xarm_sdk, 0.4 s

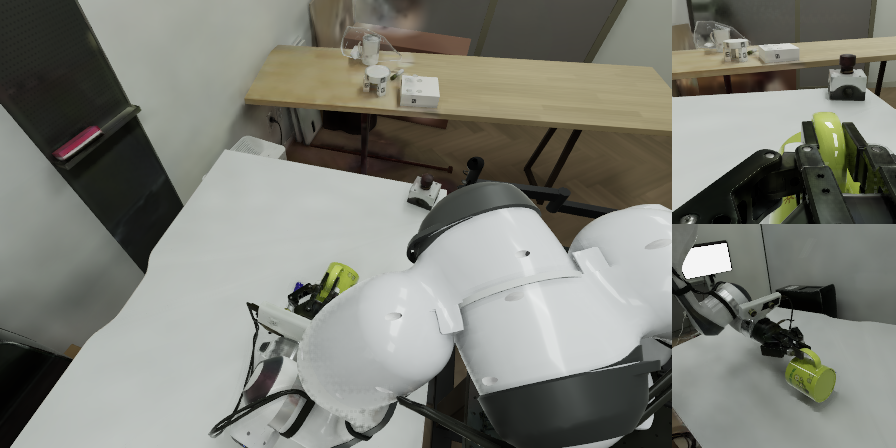R 489 -52 137, -12 -99 -7, -99 12 -2, 18. Camera 373 317 830, 17 -60 -78, -96 -27 0
arm.set_servo_cartesian([489.2, -51.6, 137.3, -167.5, -85.8, -109.4])
arm.set_gripper_position(184)

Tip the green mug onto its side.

arm.set_servo_cartesian([486.3, -45.7, 106.4, -183.0, -85.7, -93.6])
arm.set_gripper_position(2)
